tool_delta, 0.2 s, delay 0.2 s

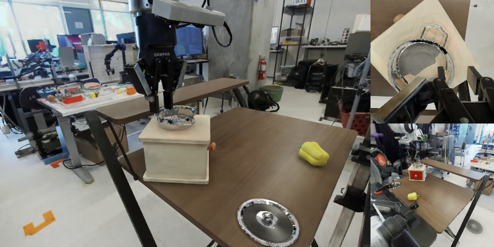R -54 117 395, -1 100 -3, -66 -2 -75, 36. Camera 287, -1 37 93, 100 4 0

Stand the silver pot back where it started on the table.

R492501508502499502501
